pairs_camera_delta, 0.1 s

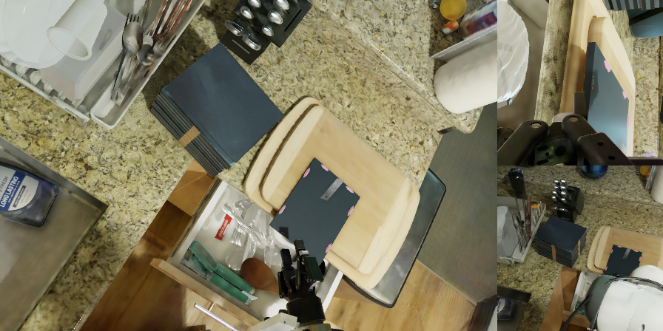R 96 184 1017, -16 -88 46, 44 -48 -76, 56. Camera 1000, 36 -17 -92

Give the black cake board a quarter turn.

position x=-6 y=+6 z=+23 rotation rx=+1.0 ry=+4.0 rz=+12.3 grip=+1
